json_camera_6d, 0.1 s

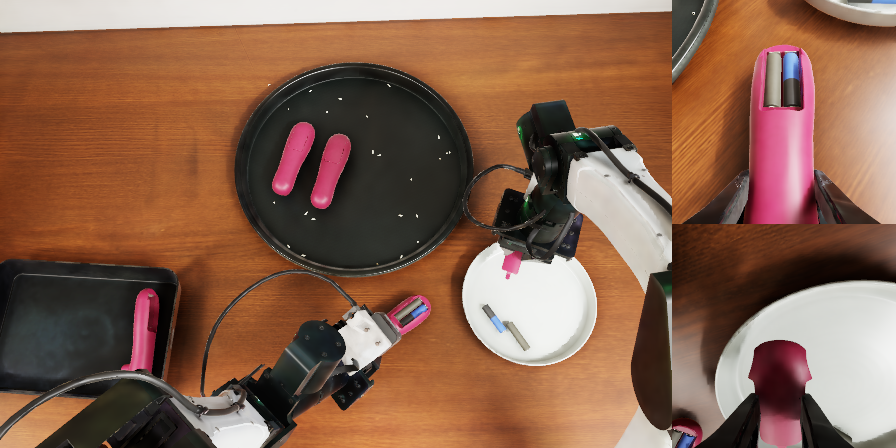R 245 36 897, -6 43 90, 94 34 -10, 21. L 48 160 898, 61 -22 76, 61 74 -28, 30. Camera 925, -3 -37 -93
{"right": {"position": [0.245, 0.036, 0.897], "rotation": [0.349, -0.836, 0.424, 0.935, 0.341, -0.098], "gripper": 0.021}, "left": {"position": [0.048, 0.160, 0.898], "rotation": [0.501, -0.637, -0.586, 0.612, 0.740, -0.280], "gripper": 0.030}}

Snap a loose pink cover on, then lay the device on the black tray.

{"right": {"position": [0.179, 0.076, 0.872], "rotation": [0.678, -0.636, 0.368, 0.727, 0.653, -0.213], "gripper": 0.008}, "left": {"position": [0.045, 0.162, 0.900], "rotation": [0.492, -0.654, -0.574, 0.623, 0.725, -0.292], "gripper": 0.018}}
